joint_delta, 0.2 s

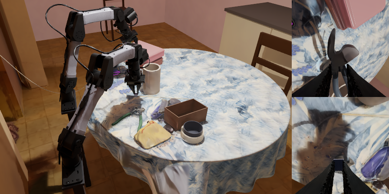R joints 43 140 134 -82 2 -27, 354 95 85, 4 0 -100, 93 -36 4, 16. L joints 23 110 108 -62 8 -71, 431 390 209, 45 4 -89, 89 2 45, 28. Camera 103 -906 770, 24 79 -57, 96 -29 0

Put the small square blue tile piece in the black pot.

R394429482446509541484 L447375417669499680472
